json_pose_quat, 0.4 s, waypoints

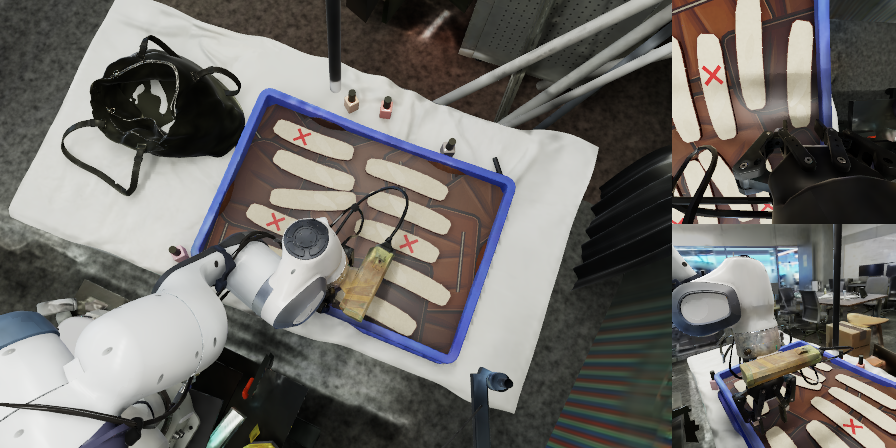R 357 -285 92, -5 -17 -98, -99 15 2, 52. Camera 229 -324 1272, 21 7 -97, 33 -95 0
{"arm": {"position": [0.357, -0.285, 0.092], "rotation": [0.075, 0.649, -0.756, 0.049], "gripper": 0.052}}

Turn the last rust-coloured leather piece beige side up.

{"arm": {"position": [0.362, -0.288, 0.073], "rotation": [0.057, 0.651, -0.756, 0.041]}}
